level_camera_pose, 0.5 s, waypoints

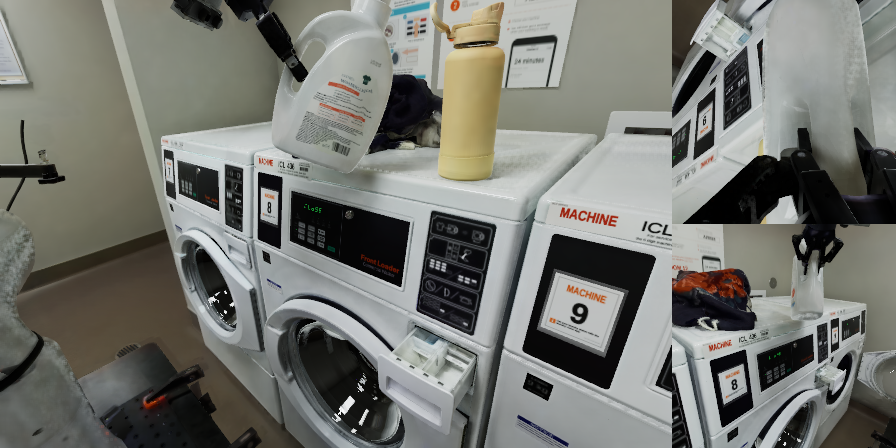R -60 -16 622, 50 86 0, -1 1 100, 32. Camera 168, -2 40 92, 100 5 0
R485496405550586500499501600032

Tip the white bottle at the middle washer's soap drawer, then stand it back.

R481497386511599501495500600000
